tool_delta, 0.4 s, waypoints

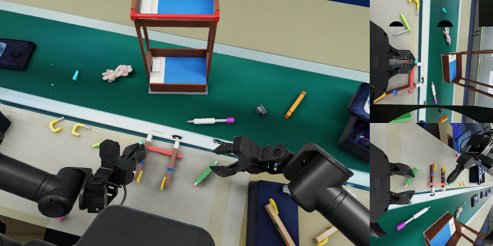R 103 809 212, -62 77 15, 25 0 97, 49. L -158 827 259, 23 69 68, 97 -6 -25, 11. Camera 881, 0 92 39, 100 0 0

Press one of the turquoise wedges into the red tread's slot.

R500500500500500499501 L496501503500500500489
